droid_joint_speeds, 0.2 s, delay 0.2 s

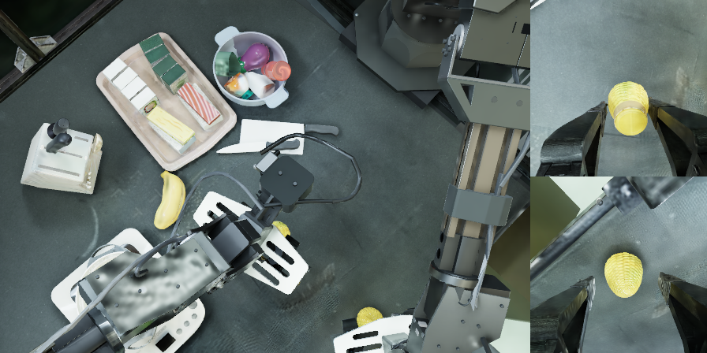R joints 33 34 -10 -3 70 -16, -255 -71 31, 6 -5 -100, 60 80 -1, 57. L joints -6 24 1 -4 40 -13, -67 -56 79, -9 -39 -91, -98 -10 15, 33. Camera -98 -4 706, 15 -16 -97, -71 -70 1

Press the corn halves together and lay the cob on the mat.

[0.00, 0.00, 0.01, 0.00, -0.01, 0.00, 0.13, 0.00, 0.00, 0.00, 0.00, 0.00, 0.00, 0.66]
